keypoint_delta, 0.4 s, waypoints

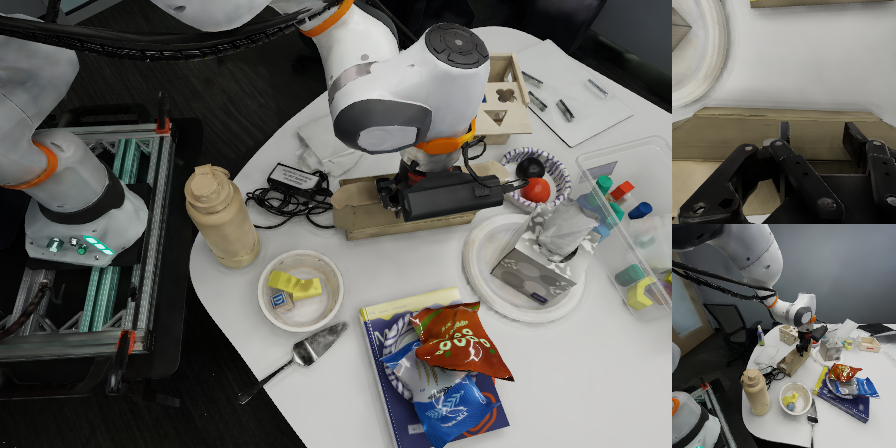R 134 656 362, 2 100 -2, -99 2 -17, 49. Camera 804, 0 89 45, 100 0 0

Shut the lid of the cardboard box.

R484520564500500503491498505
